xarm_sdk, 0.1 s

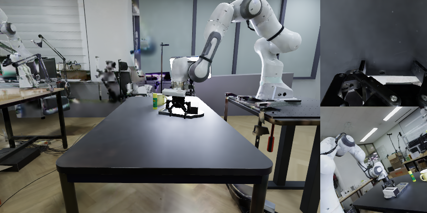R 591 124 0, 2 -1 -100, 89 -46 2, 84. Camera 670 1098 289, 3 -97 -22, -100 -3 -1
arm.set_servo_cartesian([591.0, 124.0, 0.2, 178.8, 0.1, 62.7])
arm.set_gripper_position(847)

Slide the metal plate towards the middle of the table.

arm.set_servo_cartesian([568.5, 105.5, 4.4, 179.9, 0.1, 63.0])
arm.set_gripper_position(850)
